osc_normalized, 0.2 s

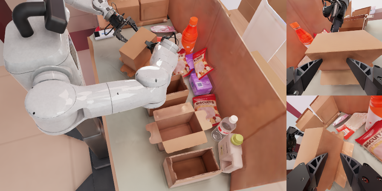R 437 249 175, 4 75 -66, 72 -48 -50, 37. L 353 369 185, 58 -64 -51, -81 -53 -26, 82. Camera 159 -496 993, 15 49 -86, 96 -28 0

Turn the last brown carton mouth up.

[0.012, -0.020, 0.060, 0.013, 0.005, 0.035, 0.13, -0.009, -0.039, 0.063, 0.007, -0.096, 0.025, -0.83]
